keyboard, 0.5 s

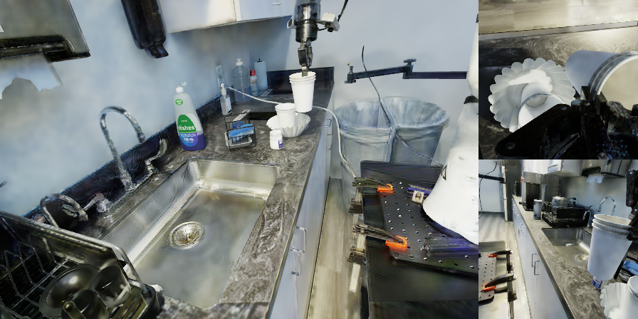R 217 184 913, -10 96 -25, -43 -27 -86, 8. Camera 431, -7 48 88, 99 14 0

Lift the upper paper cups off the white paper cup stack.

> d3 f59 s6 i1 l1 x1
